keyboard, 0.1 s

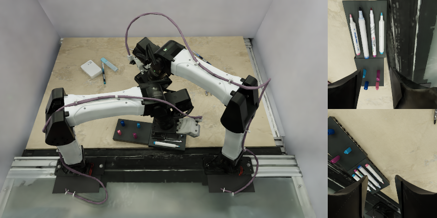R -29 645 430, -24 94 24, 71 1 71, 49. L -4 687 281, 22 97 -3, -16 0 -99, 49. Camera 830, 0 87 49, 100 0 0

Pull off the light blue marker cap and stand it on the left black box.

esc
